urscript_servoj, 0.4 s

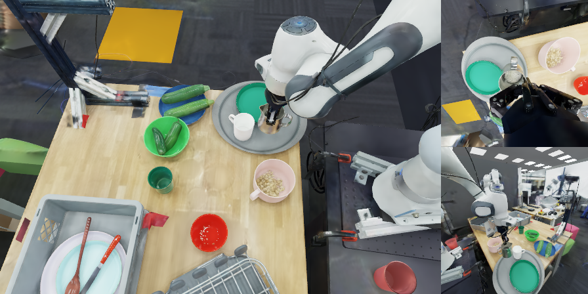R joints -72 2 49 -151 4 152 -17, 392 -159 166, 1 5 -100, 17 98 5, 5. Camera 480 323 909, 6 -45 -89, -99 -14 0
servoj([-1.2563, 0.0339, 0.8528, -2.6437, 0.0622, 2.6518, -0.3046])
rq_move(242)

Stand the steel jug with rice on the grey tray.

servoj([-1.2639, 0.1172, 0.7942, -2.6931, -0.1071, 2.7652, -0.1840])
rq_move(255)
